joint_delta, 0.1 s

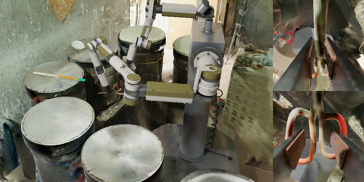R joints 5 100 -79 -99 -84 -113, 453 88 934, 24 11 -96, 39 -92 -1, 40. L joints -5 83 -57 -110 97 -74, 527 120 928, -26 -12 -96, 39 -92 1, 15. Camera 163 1613 1967, 11 -82 -56, -99 -13 0

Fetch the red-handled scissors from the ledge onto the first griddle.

R510500499511500500499 L500500500500500500485
